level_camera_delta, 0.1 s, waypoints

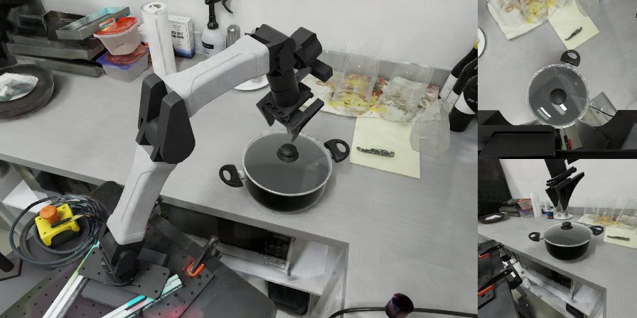R 102 551 599, 30 92 24, 61 0 -79, 74. Camera 787, 0 74 68, 100 0 0

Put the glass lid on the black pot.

R496491496500500499499
